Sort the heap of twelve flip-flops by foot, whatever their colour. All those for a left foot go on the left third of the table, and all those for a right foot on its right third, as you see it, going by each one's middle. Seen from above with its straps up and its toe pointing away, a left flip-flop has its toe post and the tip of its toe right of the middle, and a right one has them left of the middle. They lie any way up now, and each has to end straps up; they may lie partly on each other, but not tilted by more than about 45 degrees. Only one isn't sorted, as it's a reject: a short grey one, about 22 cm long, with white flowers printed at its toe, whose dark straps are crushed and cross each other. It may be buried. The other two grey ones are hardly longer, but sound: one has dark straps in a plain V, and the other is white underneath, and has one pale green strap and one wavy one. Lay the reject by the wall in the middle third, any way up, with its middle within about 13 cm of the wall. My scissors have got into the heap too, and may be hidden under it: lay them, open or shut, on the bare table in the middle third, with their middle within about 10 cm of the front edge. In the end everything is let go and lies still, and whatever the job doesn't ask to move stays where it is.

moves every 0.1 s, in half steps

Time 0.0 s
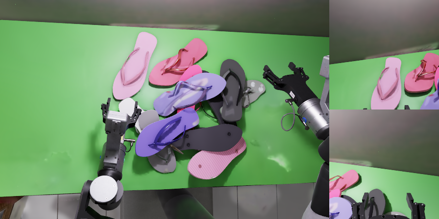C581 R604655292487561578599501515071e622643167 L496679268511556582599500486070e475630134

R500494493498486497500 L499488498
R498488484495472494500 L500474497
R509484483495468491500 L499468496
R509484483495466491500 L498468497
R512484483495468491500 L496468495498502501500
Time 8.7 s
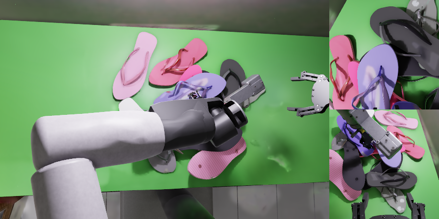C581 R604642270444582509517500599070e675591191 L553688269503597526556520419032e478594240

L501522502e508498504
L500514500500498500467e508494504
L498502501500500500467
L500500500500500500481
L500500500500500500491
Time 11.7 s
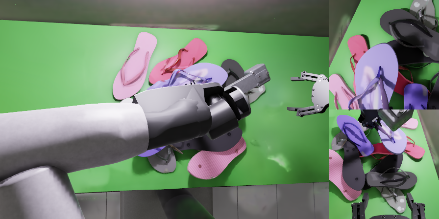C581 R604642270444582509517500599070e675591191 L543670273502597524549520415009e469580240

L430502531498512507491e466456488
L427500536502512509491
L427504533502512509491
L428508531499512508491e479458489
L429510532499510508491e490448493
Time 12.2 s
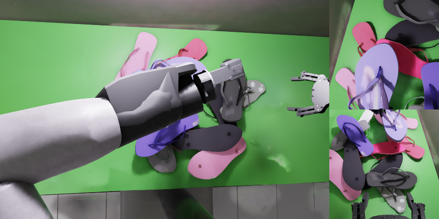C581 R604642270444582509517500599070e675591191 L527672280500597523536521409009e462571237

L424508539502510509491
L426512535502512509491
L427514533499512508491
L429514532499510508491
L427512536502510509491
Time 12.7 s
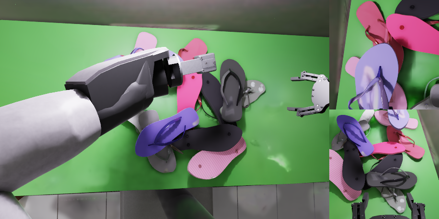C581 R604642270444582509517500599070e675591191 L510676288497597523523523405009e459564235

L429514532500512507491
L429514532500512507491
L427514533499510508491e475520487
L429514532499510508491e471530485
L434518528499510506491
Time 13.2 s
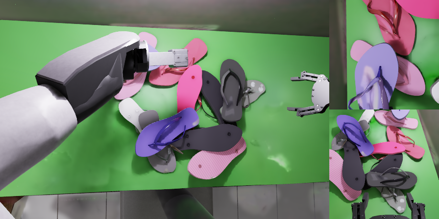C581 R604642270444582509517500599070e675591191 L493679296493597523509523403009e456565233

L435518527499512506491
L429518529500510507491e481524489
L428516531500510507491e477532487
L435518527499510506491
L434518528500512507491
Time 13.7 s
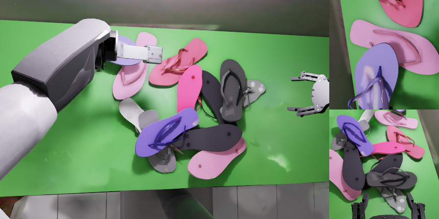C581 R604642270444582509517500599070e675591191 L477683304491597524496523403009e453570231

L431522528499512508491e494532495
L431528525498510507492e494542495
L444540523499508506491
L450550521499512508492
L473550511499510506492
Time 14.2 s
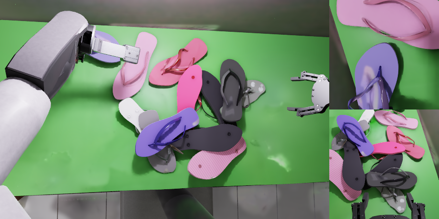C581 R604642270444582509517500599070e675591191 L464692310487596524484522404009e454578232

L486546501500504503492e507546500
L496540498e503542498
L502534499
L497518500500500500514
L501506502501500502513
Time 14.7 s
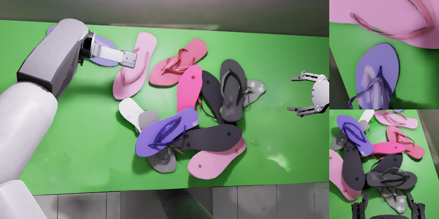C581 R604642270444582509517500599070e675591191 L462700309487596523482521404015e456584232

L500500503501500502510
hold
hold
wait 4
L504460492
L509418483
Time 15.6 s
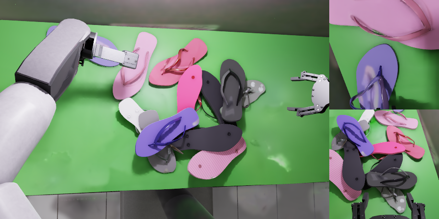C581 R604642270444582509517500599070e675591191 L464695308486596523482521404020e454582231

L505392491
L502392496e460448468
L498434501e474476477
L502478503
hold
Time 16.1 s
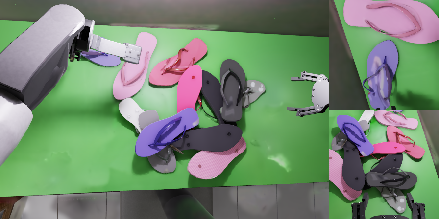C581 R604642270444582509517500599070e674591191 L464679308487596524481522404020e447572226

hold
hold
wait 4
R475508491503494498461 L511484479498496494500
R450514481508486494461 L524470459496494488500
R432516471510482493474 L531458456496494485500
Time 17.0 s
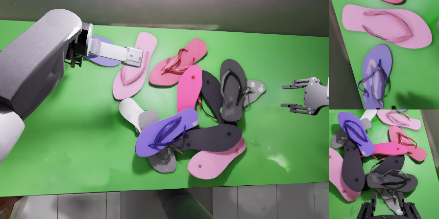C581 R599644268446584510511496599036e674592192 L467675301491597521485520403020e444571223

R430516471509484495493 L533456454497494487500
R431516472509484495500 L531456456499494486500
R432518471508482494500 L533458454498496484500
R430516471509482495500e486512528 L530456454496494485500
R429516474509482495500e486510531 L530454457496494485500
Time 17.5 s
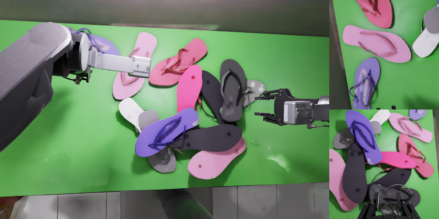C581 R583649262450586510497487599032e671597197 L475665289502598517493517402020e436567213

R434516473510482493500 L528456461496494485500
R432516474511484494500 L525460463497494487500
R430516471509482495500 L519468473497494487500e482508466
R430516471509482495500 L517476479496494485500e485510471
R430516471509482495500 L514482482496494485500
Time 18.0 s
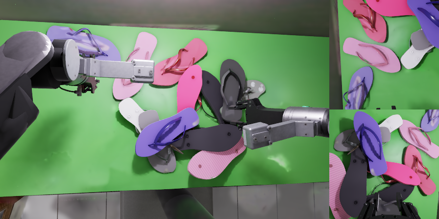C581 R567654256454588511482479596032e664602206 L480657281513598514501514401020e431567204

R430518471509482495500 L513484480496494485500
R431518472508482494500 L514482482496494485500
R431516470508482494500e461510551 L512480483497494487500
R435514472511482494500e461504548 L512480483497496487500
R442514477512484493500 L512480483496494485500
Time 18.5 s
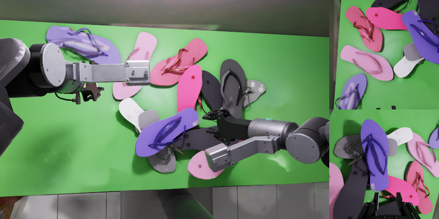C581 R552659251459590513467472590032e655606216 L483653275525596511507510401020e429568198

R453510481509484495500 L513480485496494485500
R462508484508482494500 L512482483497494487500
R471508489510484493500 L514482482497494487500
R471508489510484493500 L514482482496494485500
R473510488510484493500e474484532 L514482482496494485500
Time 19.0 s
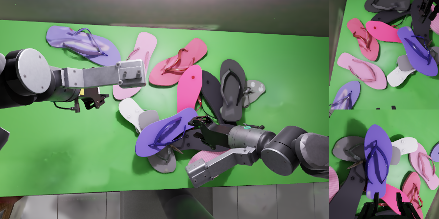C581 R544662247462591515453467582032e648607224 L486649270536593509514504401020e427569193

R473510488511484494500e474480532 L514484482497494487500
R475510491511482494500 L514486479497494487500
R474510492510484493500 L514488479496494485500
R473510491510484493500 L513492480498496491500
R471512489510484493500 L514496479
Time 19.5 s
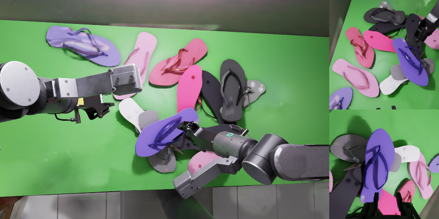C581 R538665245465592518440463571032e641603231 L490647265544589508518500402020e426570187

R475514491510484493500 L510498487
R475514491510484493500e468482527 L503498498
R475516491510484493500e465480527
R476516496510482493500
R485510497505490496500
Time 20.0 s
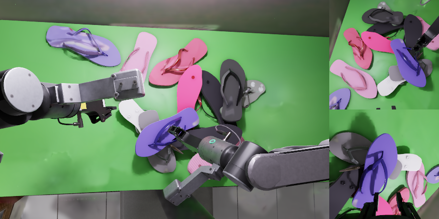C581 R532669244468593521429462560032e633601236 L490647263544589508518500402020e425571186

R488508497505492496500
R486510495508490497500
R485510494506490495500
R491506495503494498500e484486512
R490506497e487488510
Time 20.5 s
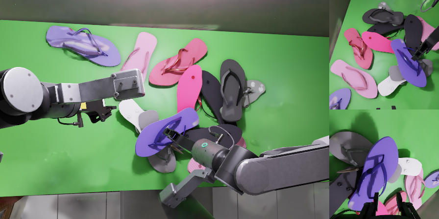C581 R530671243469592523425462554032e629599238 L490647264544589509518500402020e425570186

R490508500
R488510497
R488508494502498499500
R492506493
R496502495
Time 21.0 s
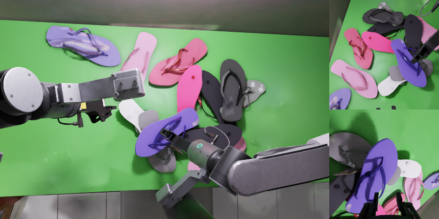C581 R528673243470592524424462553032e626600239 L490647264544589509518500402020e425570186

hold
hold
R495524504
R493548508
R492554503
R490546503
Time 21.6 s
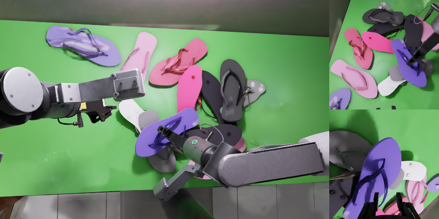C581 R527681245470592524424461553032e625603238 L490647264544589509518500402020e425570186

R490534503
R491524502497498500500
R492520499
R491518502
R492520499
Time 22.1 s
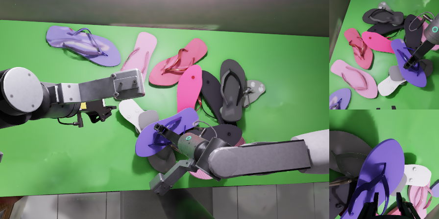C581 R525686246470593523424462552032e623606237 L490647264544589509518500402020e425570186

R493520500
R494512499500500500468
R496504498500500500468
R496500495500500500481
R498500497500500500494
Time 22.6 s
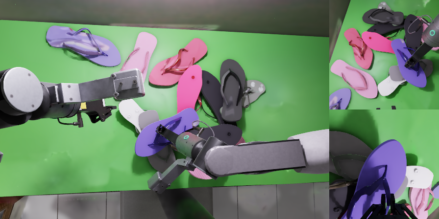C581 R524688246470593523424462553007e622607237 L490647264544589509518500402020e425570186

R498500497498500501494
R498500497498500501494
hold
hold
R500486500
R500470500
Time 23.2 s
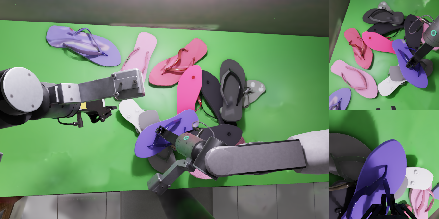C581 R524687245470593522424463553007e622606237 L490647264544589509518500402020e425570186

R500440503
R499418506
R498444507
R498480507
R502498503
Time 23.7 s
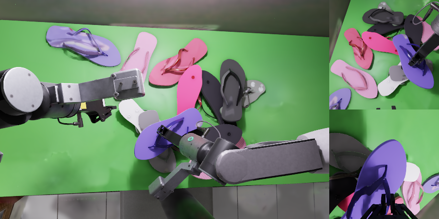C581 R524676246469593522424462553007e623601239 L490647264544589509518500402020e425570186

hold
R512472509
R521446514
R520428523501506504494
R520428523498512504494
R528434526498514504494
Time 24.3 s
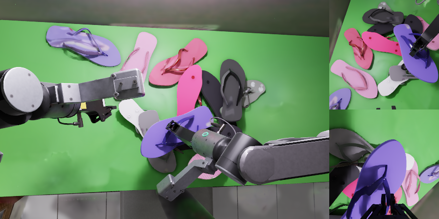C581 R529663249470593522427463558007e629595240 L490647264544589509518500402020e425570186

R532438531496514505494
R544456537496516505494e548464491
R550468545496516505494e553466484
R559484550498516504494
R557494552496516505494
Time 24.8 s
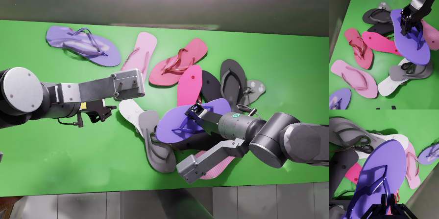C581 R540655258468592522437463568007e641589236 L490647264544589509518500402020e425570186

R558506546495516504494
R558514546495516504494
R559518543494516505494
R560518545494518505494
R560518545495518504494
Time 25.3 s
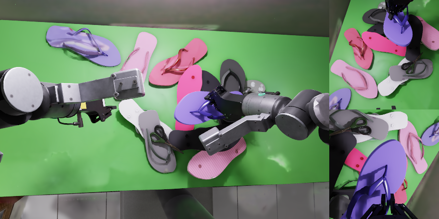C581 R555658269468592521449464578007e652590228 L490647264544589509518500402020e425570186

R558518546495516504494
R558520546495516504494
R561518546495518504494
R560518545494516505494
R560518545495516504494
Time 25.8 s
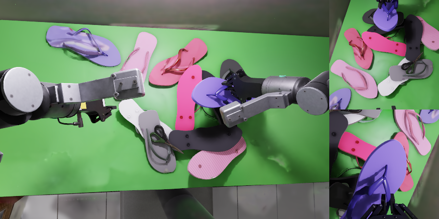C581 R569663280467592521461466586007e658591223 L490647264544589509518500402020e425570186

R560518545495518504494
R559518543494516505494
R560518545497514502494
R561518546497512500494
R559518543499502496494
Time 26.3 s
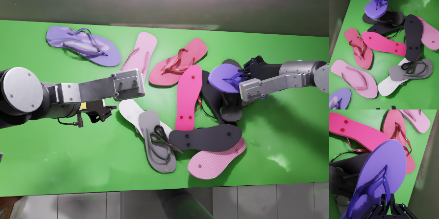C581 R583668290467592521471469590007e660591220 L490647264544589509518500402020e425570186

R560518545504492492494
R557518544504490489494
R557516544504490489494
R554516544505488491494
R557516544504490489494
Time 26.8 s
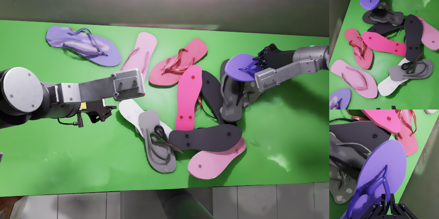C581 R598673301473594522459469586007e658590222 L490647264544589509518500402020e425570186

R556516543504490489494
R554516544505488491494
R555516546504490489494
R555516546506490488494
R553518545507488490494e479512516
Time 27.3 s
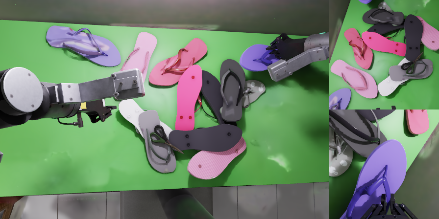C581 R613677312480595523446470579007e654590226 L490647264544589509518500402020e425570186

R553520543505490491494
R548530539504490492494
R546538537504490489494
R539550528504490489494
R529560521503488490494
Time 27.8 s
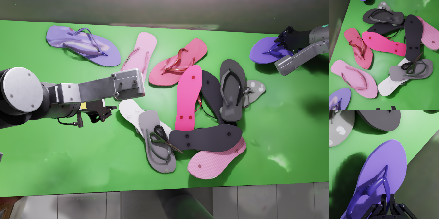C581 R624686322486595527436471571007e647594231 L490647264544589509518500402020e425570186

R516570511501488489494
R505572504503490488494
R498562497502492493494
R498550494500494497494
R500536497
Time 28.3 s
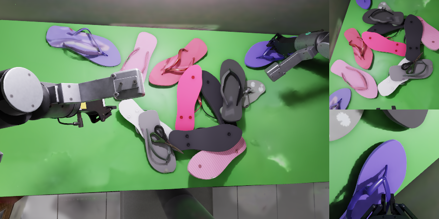C581 R626700323490595528429473565006e638600234 L490647264544589509518500402020e425570186

R498530497
R497518500499500498516
R499508498499500498516
R499502498500500500512
hold
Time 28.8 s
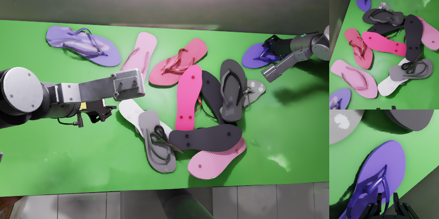C581 R625703323490596528429474565021e635602235 L490647264544589509518500402020e425570186

hold
hold
hold
hold
hold
R503458490
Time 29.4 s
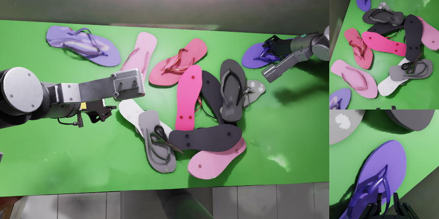C581 R626703321491596527429475566021e637601234 L490647264544589509518500402020e425570186

R505418481
R507390492
R504388499
R499430506
R499474508
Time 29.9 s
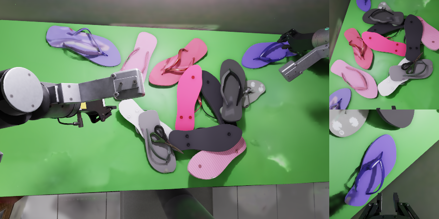C581 R627683320491596528429474566021e651591229 L490647264544589509518500402020e425570186

Re500508497
hold
R496500498
hold
hold
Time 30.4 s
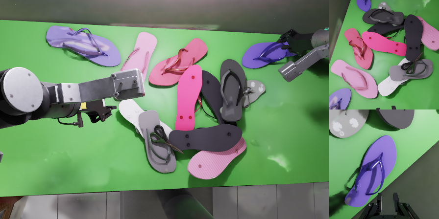C581 R627683319490596527429474566021e651592228 L490647264544589509518500402020e425570186

hold
hold
hold
hold
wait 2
R480494480496492498511
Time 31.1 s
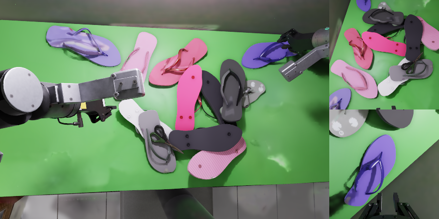C581 R626683319491596527428475565023e651592228 L490647264544589509518500402020e425570186

R461486459495484496511
R450478455495482496506
R453476455494482495500
R451476457493482498500
R452476454493482498500
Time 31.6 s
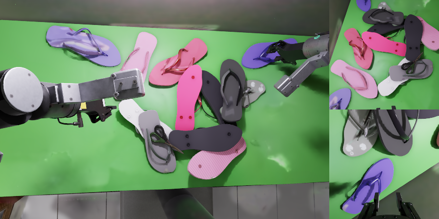C581 R615678307491598519418482554031e654590226 L490647264544589509518500402020e425570186

R456476456495480496500
R455476459495480496500
R466482468494482495500
R474486477494482495500
R475488481493482498500
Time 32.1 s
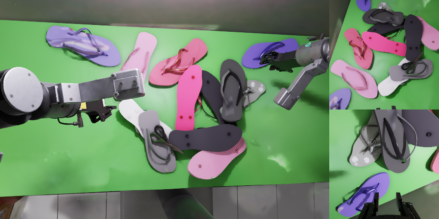C581 R607674297492599511409488541031e655587227 L490646264544589509518500402020e425570186

R474490482493480498500
R477492483495480496500e486476518
R477492483495482496500e485472519
R479488486494482495500
R477490483494480495500
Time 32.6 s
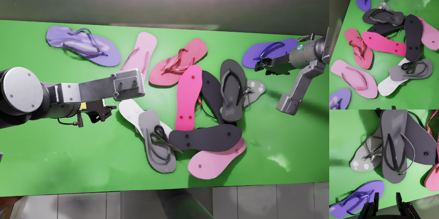C581 R602672292494600504403493525031e652583230 L490646264544589509518500402020e425570186

R477496483494480495500
R475498481492482496500e480476520
R475500481493482498500e477472520
R482500486496482495500
R483508485494482495500
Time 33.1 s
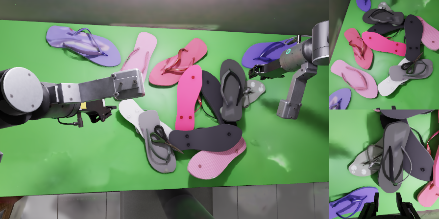C581 R597672287498600497400498509031e648580234 L490646264544589509518500402020e425570186

R481514485492480496500
R486518488494482495500e470484520
R490520490495486496500e472482519
R495512496496488495500
R497506502499494498500
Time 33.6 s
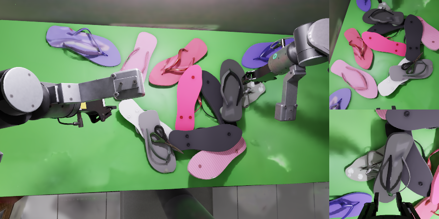C581 R594676284501600491400501496031e642578237 L490646264544589509518500402020e425570186

R494506499
R495510496e489490506
R494514495e488490507
R495510496500498497500
R494504499
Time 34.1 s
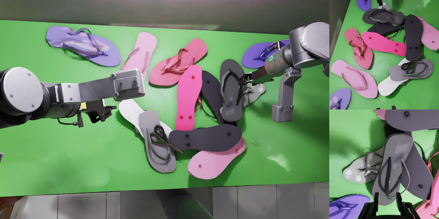C581 R593678283502600491400501495031e641577238 L490646264544589509518500402020e425570186

R496502501
hold
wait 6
R502524499
R504548499
R504554492
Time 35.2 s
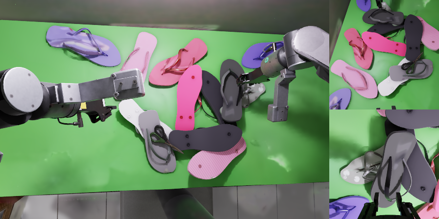C581 R593684284502600492400501495031e639580239 L490646264544589509518500402020e425570186

R503548490
R501534494
R501526494
R499522496
R499522496
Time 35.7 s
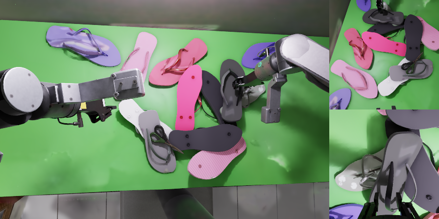C581 R594692283502600492400501495031e638584239 L490646264544589509518500402020e425570186

R501522494
R501520494
R500512497499500498468
R499506498500500500468
R499502498500500500482
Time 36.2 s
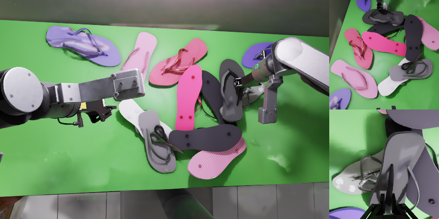C581 R593695283502600492400502495009e637586239 L490646264544589509518500402020e425570186

R500500497498500501491
R500500497498500501491
R500500497500500500492
hold
hold
